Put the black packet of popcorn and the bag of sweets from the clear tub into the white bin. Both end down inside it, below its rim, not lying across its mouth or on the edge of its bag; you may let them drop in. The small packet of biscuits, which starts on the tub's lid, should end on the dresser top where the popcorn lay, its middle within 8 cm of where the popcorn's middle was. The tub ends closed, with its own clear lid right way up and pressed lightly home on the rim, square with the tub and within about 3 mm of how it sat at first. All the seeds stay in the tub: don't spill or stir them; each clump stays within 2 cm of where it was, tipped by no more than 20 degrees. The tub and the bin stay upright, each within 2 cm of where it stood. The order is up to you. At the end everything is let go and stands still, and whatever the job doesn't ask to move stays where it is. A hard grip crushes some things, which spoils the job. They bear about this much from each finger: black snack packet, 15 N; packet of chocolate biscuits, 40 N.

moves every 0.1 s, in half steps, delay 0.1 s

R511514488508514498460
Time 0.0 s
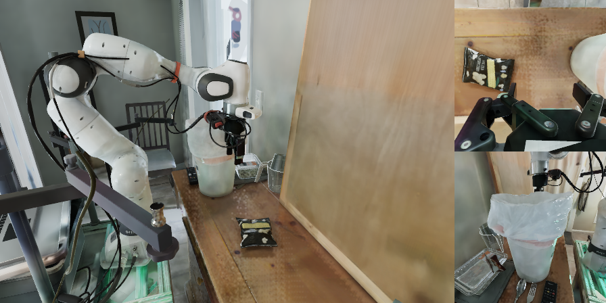C521 R504597478496600500470498595087e391515446

R521526476516528494460
R537548455530550491460
R548562443538566489460
R552570433545576487460
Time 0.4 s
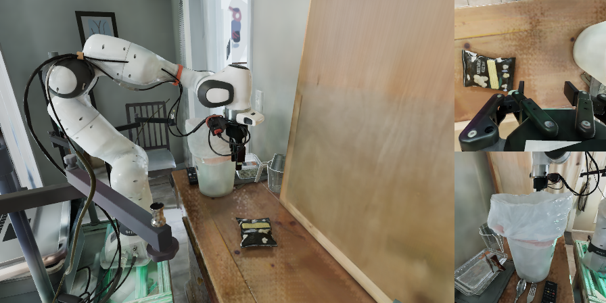C521 R509602473500599511488489599055e391515446

R554572433547580488460
R553572434548582486460
R555572436547582488464
R556576434545582487473
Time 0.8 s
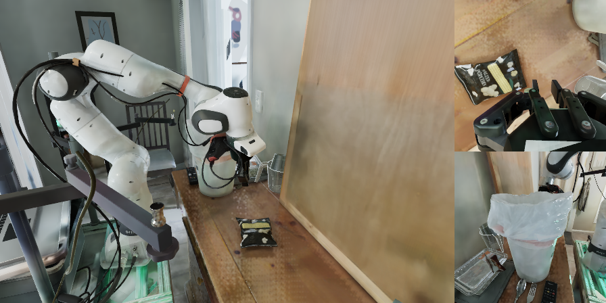C521 R518613462517593531525465590017e393515445

R558580431544580488483
R552594429537568491492
R547606433531554494500
R537602445519534496500
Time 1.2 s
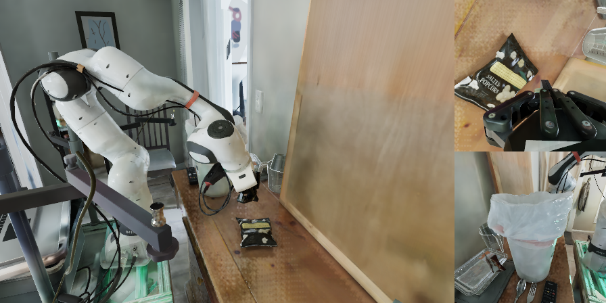C521 R525625452536583541552445565000e401513442

R529596457508518498500
R522564471500508500500
R521532483
R522508488
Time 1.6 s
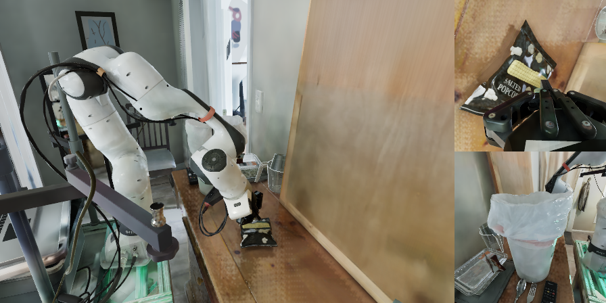C521 R526637447539582542558443559000e412512439

R521496494
R518494495
R515496496
R512498496
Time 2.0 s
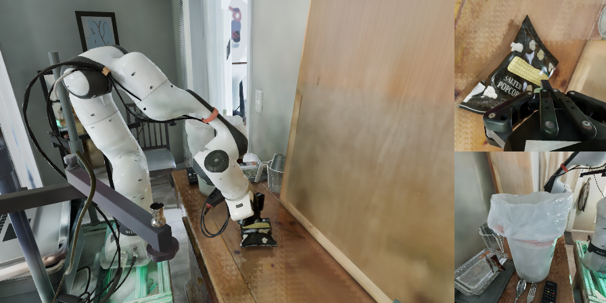C521 R528637446540582541557443559000e414511440

R508500496
R504502498
hold
hold
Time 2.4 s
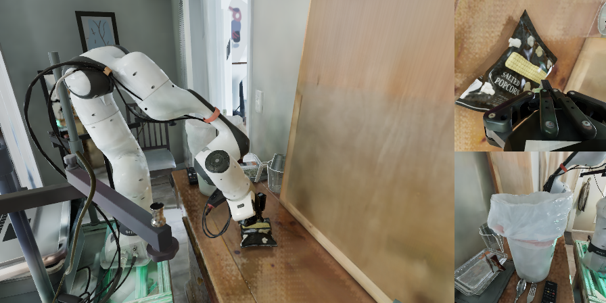C521 R529637446540582541557443559000e415511440

hold
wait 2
R497504501
R496510499
R496510499
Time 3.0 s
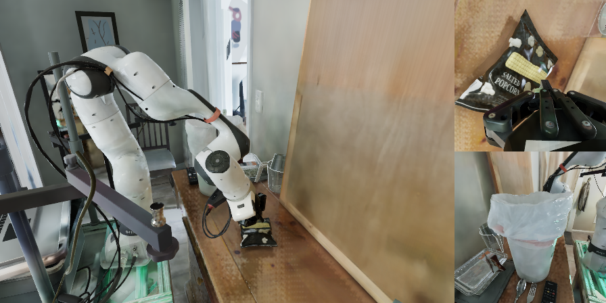C521 R529637446540582541557442559000e415511440

R493516500
R493518500
R493514500
R493516500
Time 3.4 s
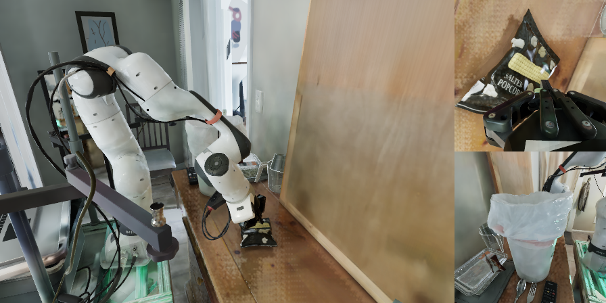C521 R529639446540582541557442559000e417511440

R491518499
R493514500
R490516501
R490518501
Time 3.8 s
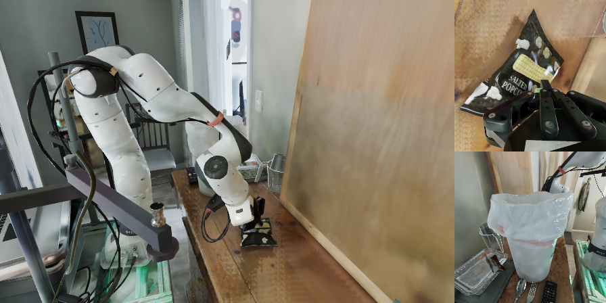C521 R528641445540582541557442559000e419511440

R492516502
R492514502
R494514501
R496512502
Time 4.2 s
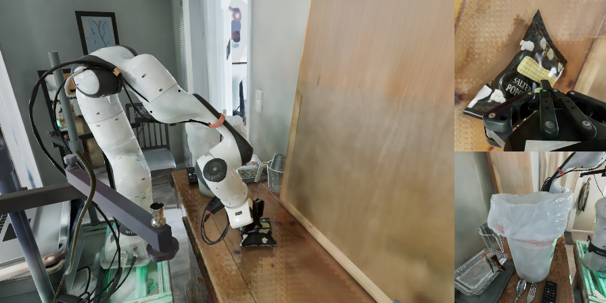C521 R527643445540582541557442559000e420511440

R496512502
R497512501
R498512499
R498512499
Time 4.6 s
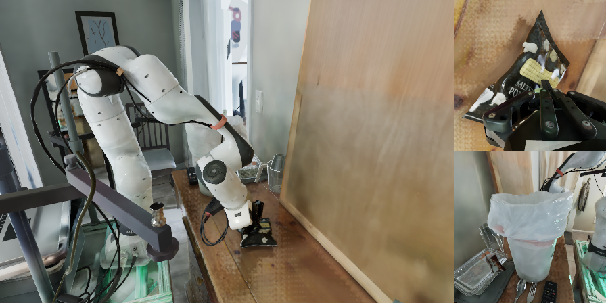C521 R527644446540582541557442559000e421511441

R498512499
R498514499
R498516499
R497518501
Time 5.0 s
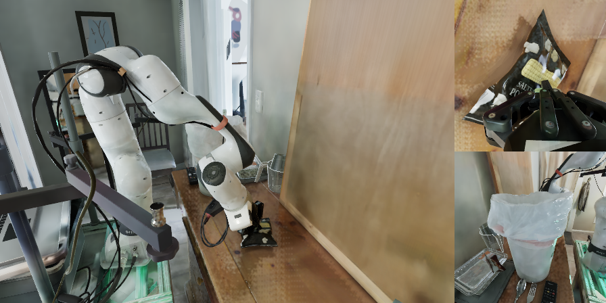C521 R528645446541581541556442558000e422511441

R500500500500500500500
R500500500
hold
hold
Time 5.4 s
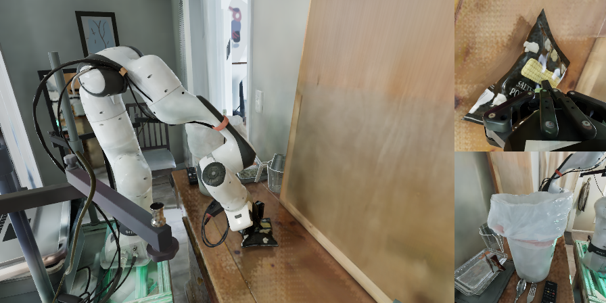C521 R528645446542581541556441558000e423511441

hold
R497506501
R497510501
R497512501
R497516501
R484514477
R472514455
R457514431
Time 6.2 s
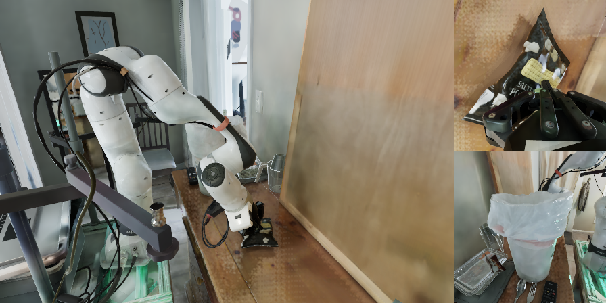C521 R528645444543581541556441558000e423511441

R444514415
R436512412
R433508417
R431504423504496501500
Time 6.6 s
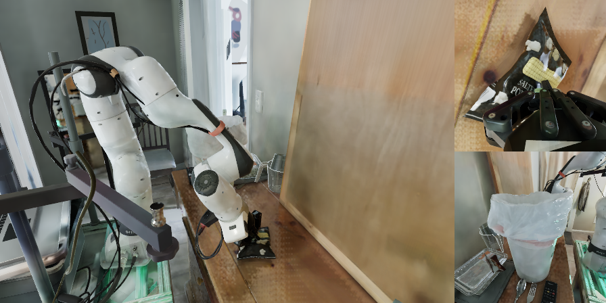C521 R523646430543581539557442558000e421511439

R430504425
R430504425504496501500
R432504426503494502500
R433504424503494502500
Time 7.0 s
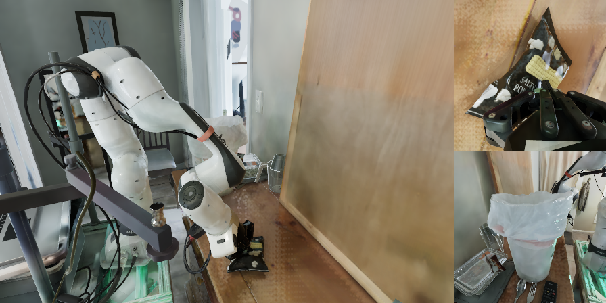C521 R515646417544581539557441557000e417512437

R436504424503494502500
R436506424503494502500
R441506427502494504500
R453506447502494504500
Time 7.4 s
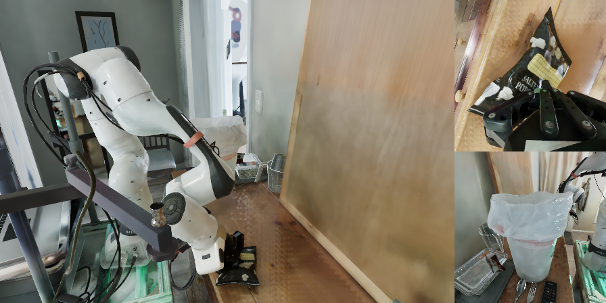C521 R508646404545580540556440557000e415512436

R459506456501494506500
R464506464501494506500
R464506467501492506500
R465506470504494505500
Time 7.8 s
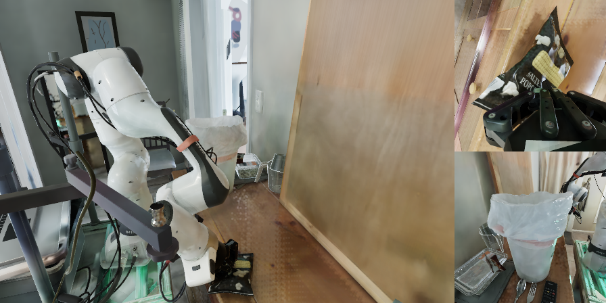C521 R504646397545581539557441557000e417512436

R468506479504494505500
R471504483504494505500
R473504487502494504500
R473504489502494504500
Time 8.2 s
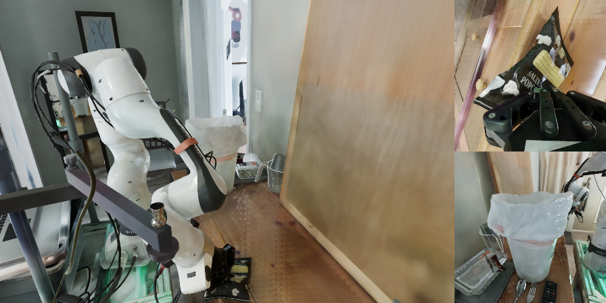C521 R502646393545581539557441557000e419512435

R472504488504494505500
R472504488504494505500
R473504489504494505500
R476504496504494505500
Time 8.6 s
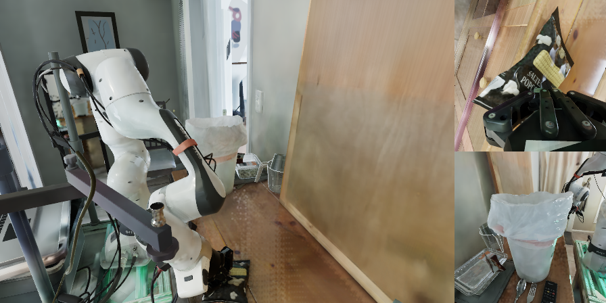C521 R501646391544581539556441558000e420512435

R478504500504494505500
R481504504504494505500
R481504504502494504500
R482504505502494504500
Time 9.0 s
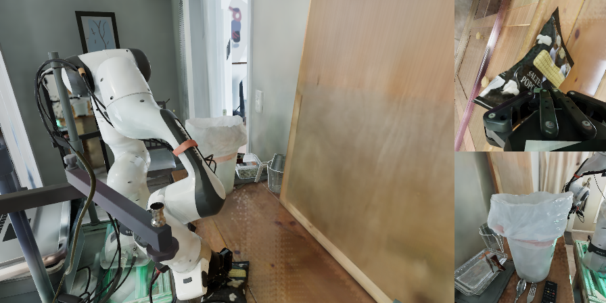C521 R501646390544581539557441558000e421512436

R481504507502496504500
R482504505503496502500
R487504506
R491504506
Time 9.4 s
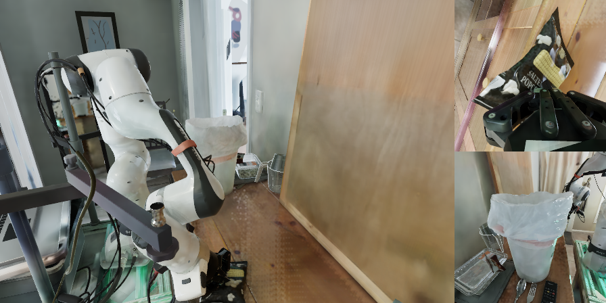C521 R499646390543581541556441558000e421512435

R497504505
R498504503
R499504504
R499504504
R499488502
R497472501
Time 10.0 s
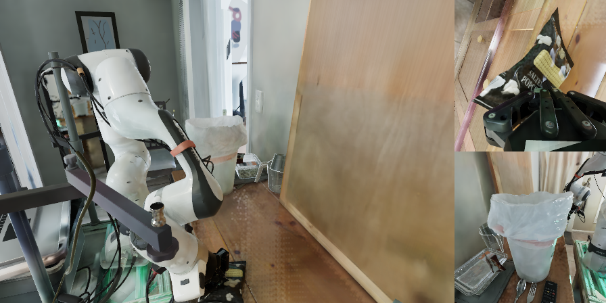C521 R498646390542581541556441559000e420512436

R497442498502502501540
R501410498501504498540
R502390489502506494540
R502376482502508489540
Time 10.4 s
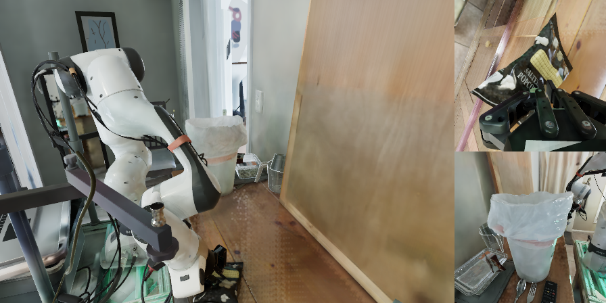C521 R495642389536584541557445561020e413512436

R507400486503510488534
R512426493503510488525
R515452503504508491516
R517468507503506495507
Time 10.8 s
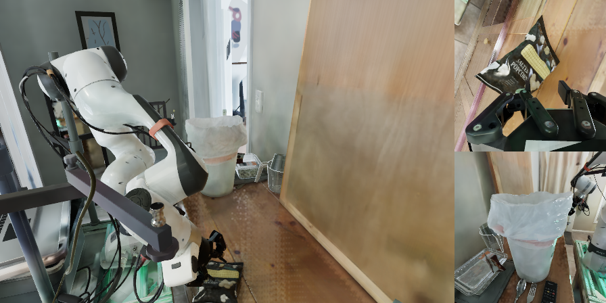C521 R493632387540582541556443560055e403513438

R517476507503504495500
R517476507502504497500
R516478506502504497500
R512480503
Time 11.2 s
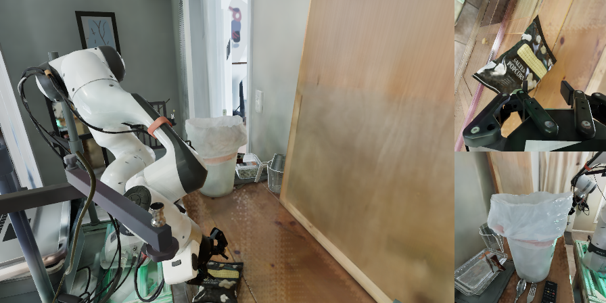C521 R495631388540582541557443559055e402513438

R507486500
R503494499
hold
R498504499
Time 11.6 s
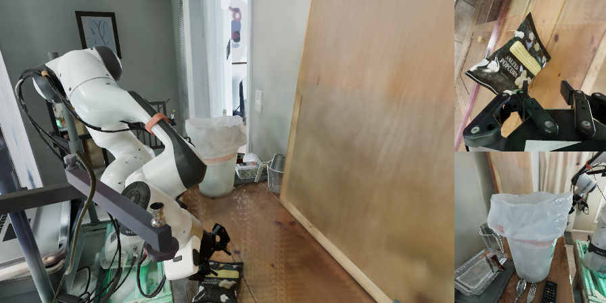C521 R496628388542581541556441558055e400514438

R497506498
R497506498
R497506498
R498504499
R498504499
R500504500
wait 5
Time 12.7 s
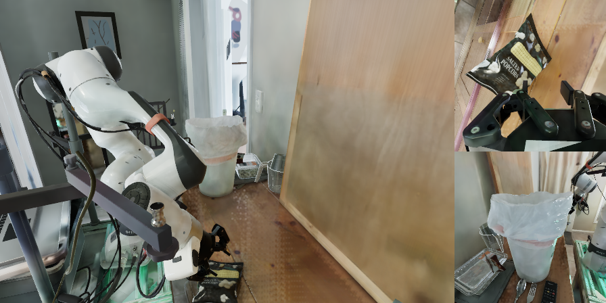C521 R495629388541581542557441558055e400514438

hold
R498502496e503500499
R491506496504498501500e517496499
R478514493509498504500e542492499
R466520489516496506500e570488496
R459524485520494506500e604488492
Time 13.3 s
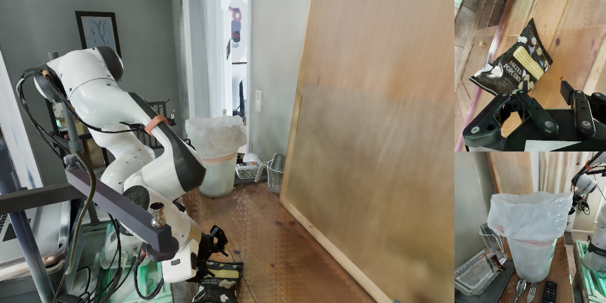C521 R492631388539580545558441556055e404513438

R456528480527494503500e634490483
R458530477532496502500e661500470
R462532475535496497500e681514455
R470534473539496492500e694534437
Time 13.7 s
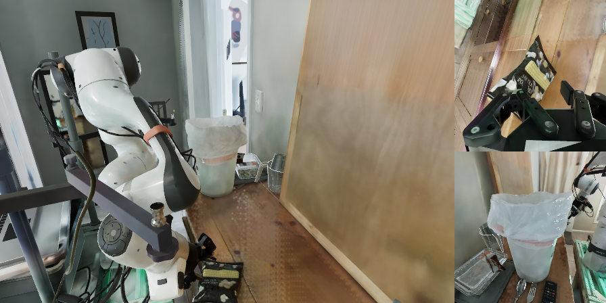C521 R484633388537572558558433547055e419513435

R479538467539498485500e698556418
R488540461539500478500e698580401
R493544452537502469500e686606386
R497548447535506461500e668630374
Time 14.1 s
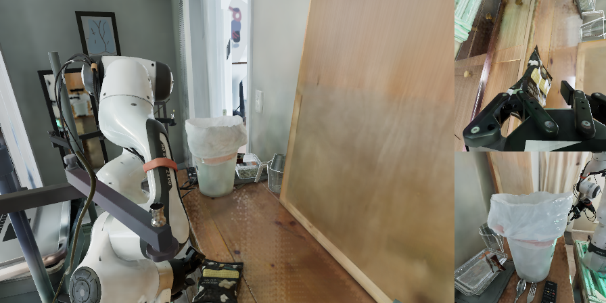C521 R480635386542555572551420531055e441520425

R498554441533508457500e644650367
R497558440529510452500e619664365
R495562439526512450500e591674371
R493562442523514448500e564674379
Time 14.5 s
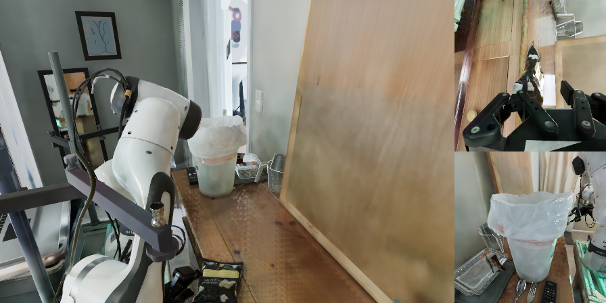C521 R479639380555531577533407514055e459537410

R488560446517516449500e540668390
R484556451513516451500e522656406
R483548457510516456500e506634422
R486540464507514464500e497608440
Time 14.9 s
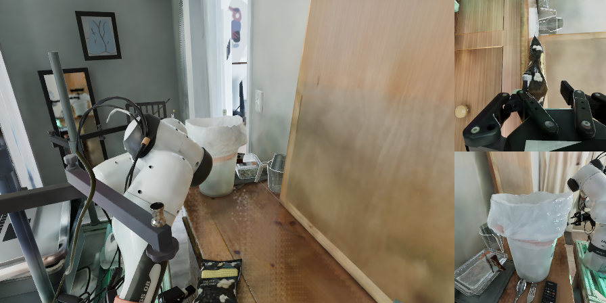C521 R476645375565511575513401503055e465557397

R491528470503512473500e492576458
R499518476499510480500e490546472
R504510479497508486500
R506504480496508488500
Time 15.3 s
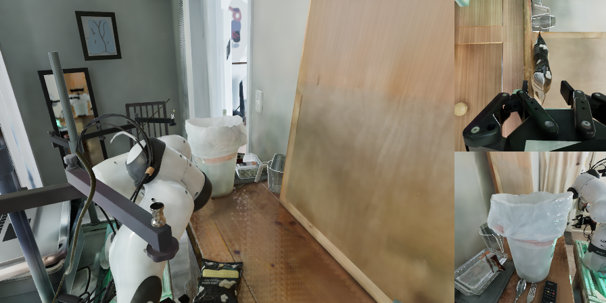C521 R474649373567504574506400500055e466567392

R505502482496508488500
R504502483495508489500
R502504487498508492500
R499504490499506494500
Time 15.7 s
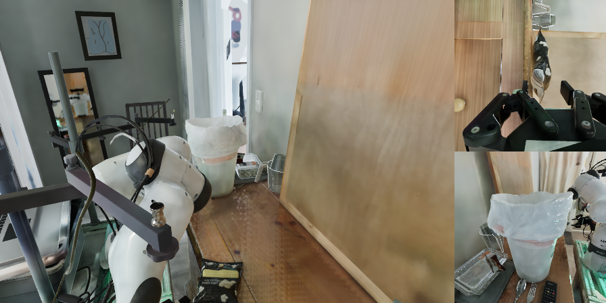C521 R475648372569503573503400501055e465568392

R501504496
hold
hold
hold
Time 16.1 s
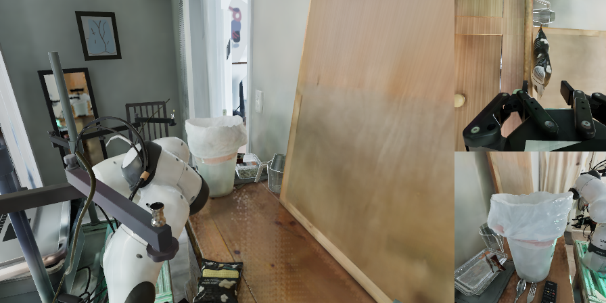C521 R475649371570502571501400501055e464568391

hold
hold
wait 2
R516500520500498500510
R532500538500498500510
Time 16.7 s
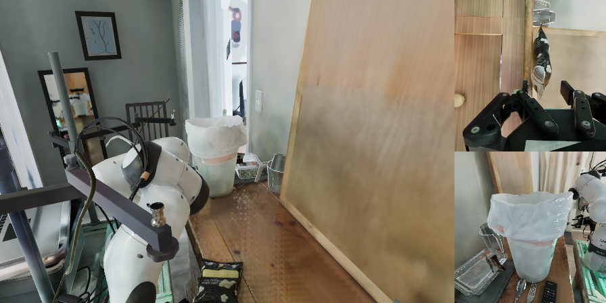C521 R475649371570502572501400501057e465568392

R549500557500500500507
R556500564
R546500554
R538498547
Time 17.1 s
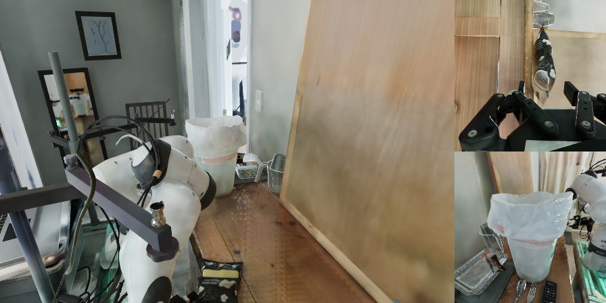C521 R482650378568500574500400499064e470568395

R531496537496506502500
R528494530496508502500
R526494527496508502500
R521494523496508502500
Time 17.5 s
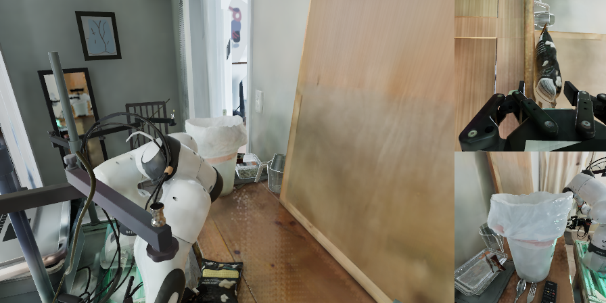C521 R486650383567499574500400499064e473567399

R520496521495508504500
R518496519495506504500
R518496519496506502500
R518496519496506502500
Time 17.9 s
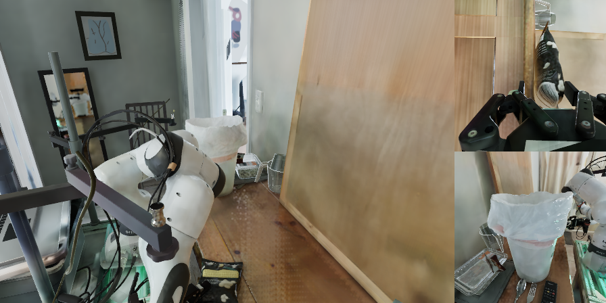C521 R488650385568500574500400500064e475565401

R518496519496506502500
R514498514496506502500
R511498512498506503500
R507498507498506503500
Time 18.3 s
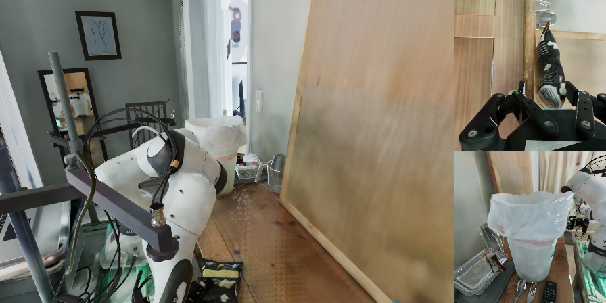C521 R490650387568500574500400500064e475564402

R506498506498506503500
R507498504496506502500
R507498504496506502500
R507494504498506503500
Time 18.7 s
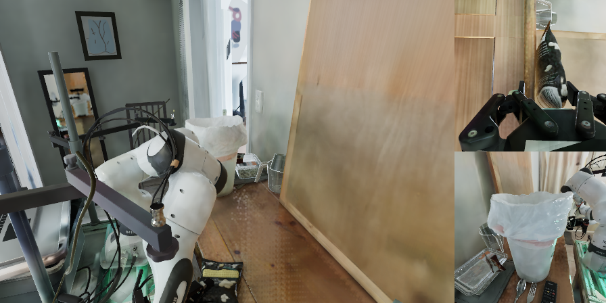C521 R490650387568501573500400501064e475563403

R505494503
R503496502
hold
hold
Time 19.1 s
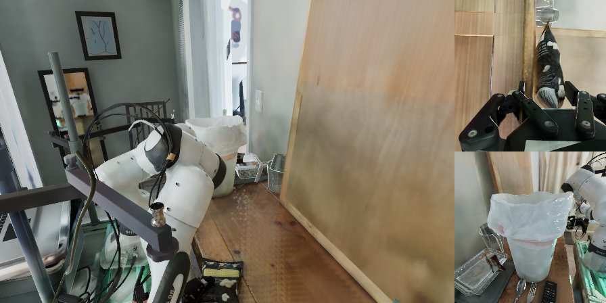C521 R490649388570502571501400502064e474560403

hold
hold
hold
hold
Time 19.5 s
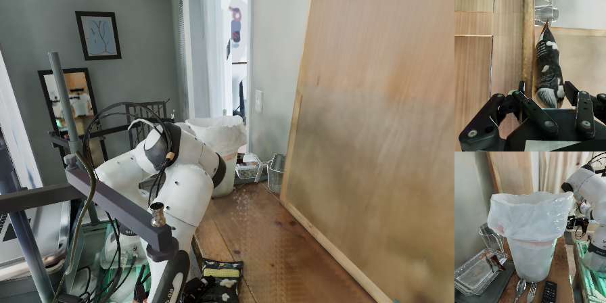C521 R491649388570502571502400501064e474560403

hold
hold
hold
hold
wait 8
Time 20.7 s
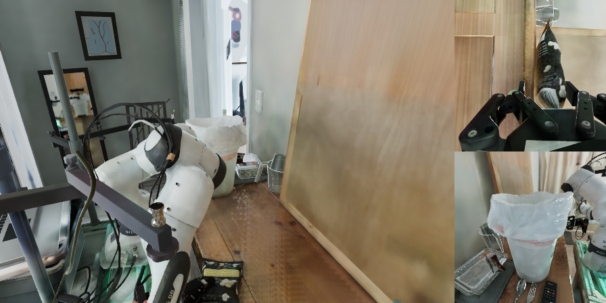C521 R491650388570502571502400501064e474560403

hold
hold
hold
R500496500501500498460
R500496500501500498460
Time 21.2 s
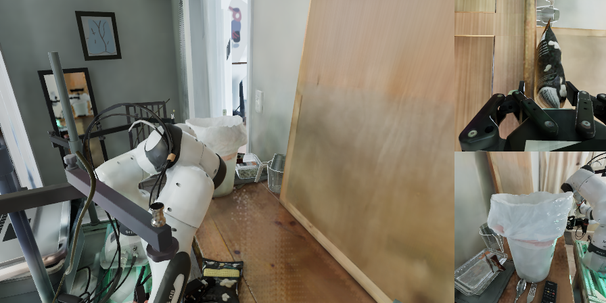C521 R491650388570502572502400501061e474561403

R500496500501500498460
R499506502497500501468
R499514502496500502477
R501516503496500502481
